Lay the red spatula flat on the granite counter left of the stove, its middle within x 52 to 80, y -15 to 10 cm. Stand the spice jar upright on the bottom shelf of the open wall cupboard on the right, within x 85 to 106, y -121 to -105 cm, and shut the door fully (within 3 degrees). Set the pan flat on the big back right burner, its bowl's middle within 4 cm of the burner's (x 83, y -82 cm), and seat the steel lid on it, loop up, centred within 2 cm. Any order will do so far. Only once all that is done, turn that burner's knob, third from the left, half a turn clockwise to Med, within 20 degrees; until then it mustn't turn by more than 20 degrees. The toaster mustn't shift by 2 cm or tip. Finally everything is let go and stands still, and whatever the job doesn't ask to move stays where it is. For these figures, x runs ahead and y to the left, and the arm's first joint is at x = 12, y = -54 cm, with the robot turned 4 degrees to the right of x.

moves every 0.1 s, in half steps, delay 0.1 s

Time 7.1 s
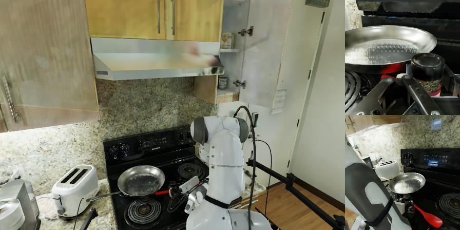C518 R503691483433514573574501567045e549564408

R503534492495500493490
R503524492495500493490
R503514492495500493490
R503490497495500493490
R500468500495500493490
R497442508496500495490
R493418516
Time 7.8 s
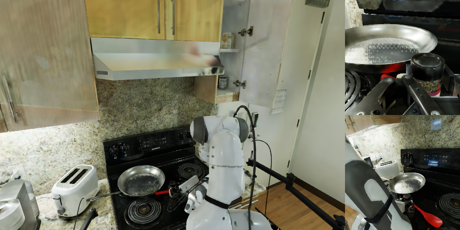C518 R503690483433516573574499568045e549563406

R485400526
R478392531
R468398539
R462408544
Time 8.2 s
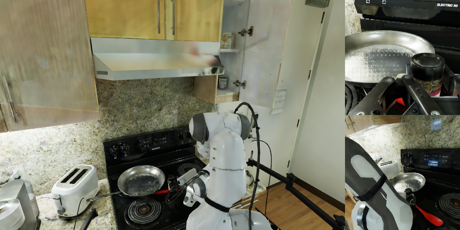C518 R501681488434518573574498568045e547558400

R455420549
R450430553
R466450538
R468456537
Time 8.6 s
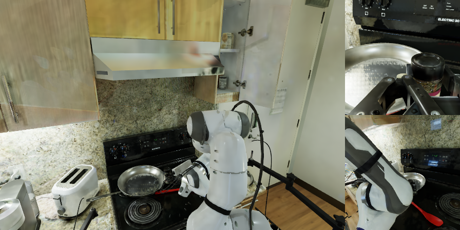C518 R494672495433518572573498568045e544554395

R475460534
R476460536
R481464527
R484468524
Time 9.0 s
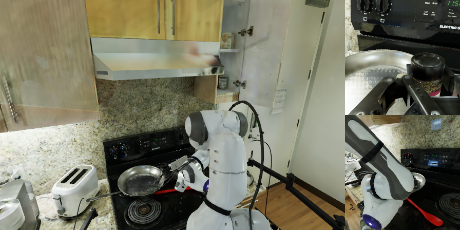C518 R489668500433518572573498568045e543554395

R485472521
R487474521
R489474520
R489476520
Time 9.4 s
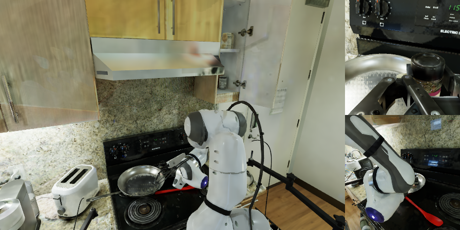C518 R487666503433518572573498568045e542554395

R491478519
R490478517
R492480516
R495484513
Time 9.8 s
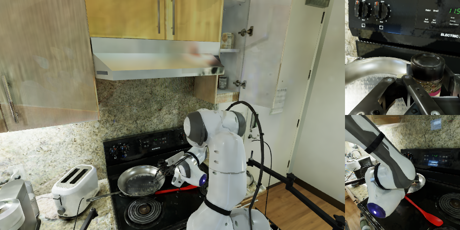C518 R485664505433518572573498568045e541554395

R498488510
R499490507
R500490506
R500490504
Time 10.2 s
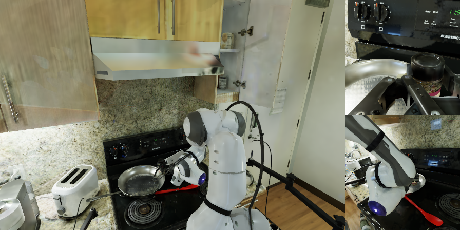C518 R484664506433518573574499568045e541554395

R501492502
R500494500
hold
hold
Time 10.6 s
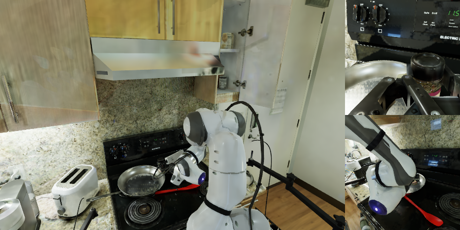C518 R484663506434517573574500567045e541554394

hold
hold
hold
hold
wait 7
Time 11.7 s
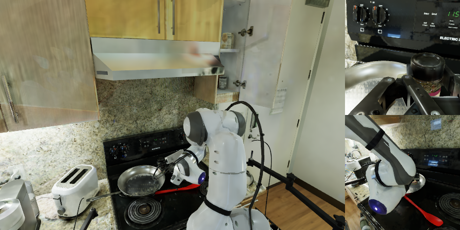C518 R484662507434517573574500567045e541554394

hold
R505496502e502498499
R517482519499500503490e506498498
R535456542500502506490e511496495
R560426573501502508490e518494492
R588398598502500510490e525494492
R618374618501502508490e531494491
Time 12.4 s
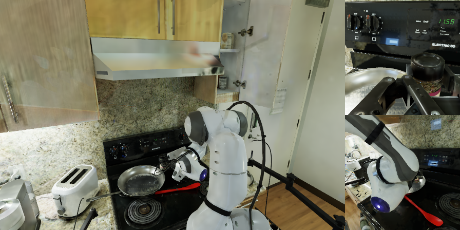C518 R490654514434514574575503566045e543553392

R645352626501502508490e535494490
R669336627500504506490e537494489
R691322622499508503490e538494487
R639376585e526498496
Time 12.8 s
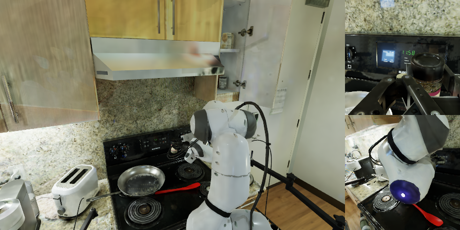C518 R511633530436510576577505564045e547551390

R652368576497508499490e526498496
R673358567495510498490e528498495
R715328565493516494490e533498491
R671368546496514495490e526500496
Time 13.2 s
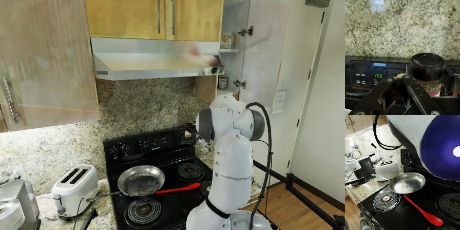C518 R536609541441511580581506558045e552550386

R682358533495518493490e525500492
R689356517494520492490e525500492
R713338507492526490490e527500491
R662378505495520493490e521502498
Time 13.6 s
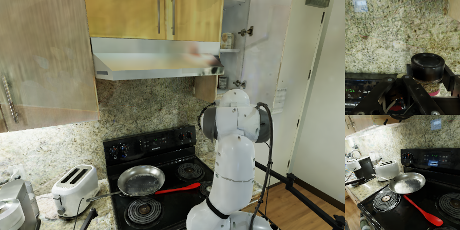C518 R566584544451513586587504548045e555549382

R660378490495522493490e520502496
R653386482492522492490e519502499
R659382476492526492490e522502500
R650384471495524493490e520502501
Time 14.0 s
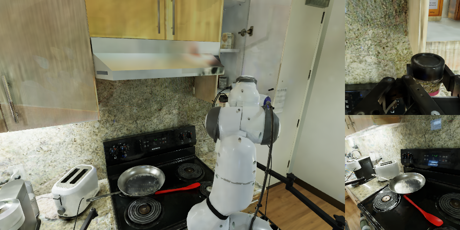C518 R592561541464514592593502536045e558548379

R622408471495520493490e518504501
R583448485494514496490e514504507
R544488501494506496490e511506515
R519514514492502497490
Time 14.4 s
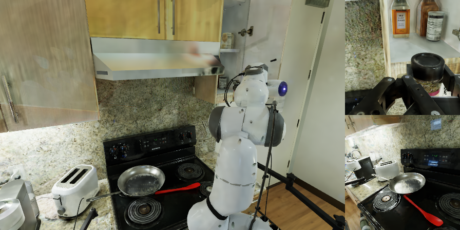C518 R609543534475514596597501525045e559547376

R509526518492500497490
R508528518492498497490
R508526518494498496490
R508526518494498496490
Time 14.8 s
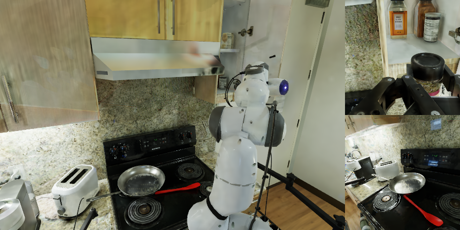C518 R610543534476515596597501524045e559547376

R505522517495498498490
R504516516
R502506510
R502500504
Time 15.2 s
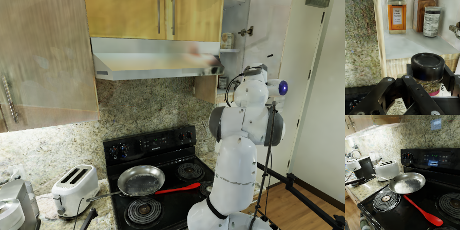C518 R611546536476518596597500524045e560548378

R499496498
R497496497
R496498495
R496500495
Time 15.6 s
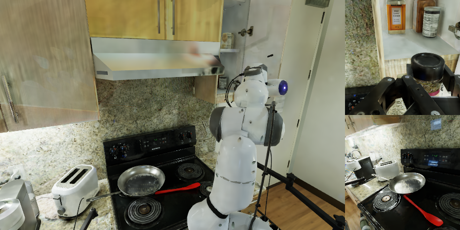C518 R611546537476517596597500524045e560548379

R498500496
R498500496
hold
hold
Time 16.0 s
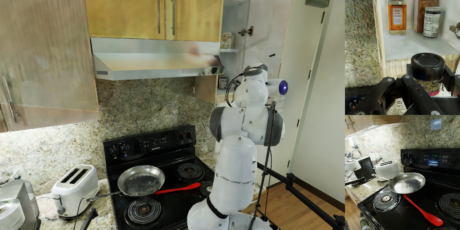C518 R611546536475517595597500525045e560548379

hold
R496492510
R494484526
R486470551
R483460574
R484456593
R486456603
